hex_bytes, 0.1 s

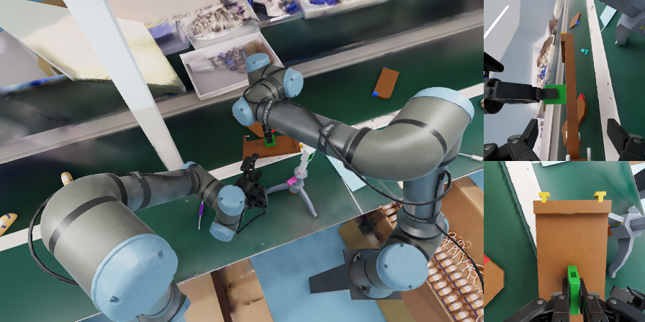R 89 879 554, 19 92 -35, -1 -35 -94, 14. L 45 894 459, 42 24 88, 18 92 -34, 88. Camera 1008, -2 89 46, 100 2 0

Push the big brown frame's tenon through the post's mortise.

800800800800800800FFA804802826800800800760
